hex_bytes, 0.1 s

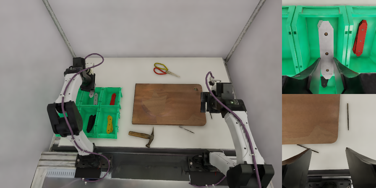R 331 799 393, 3 83 55, 100 0 -4, 70. L -325 837 548, 1 91 41, 100 -1 -2, 24. Camera 975, -3 85 52, 100 3 0

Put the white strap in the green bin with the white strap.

8008008008008008003357EC7EC822800800800FFF
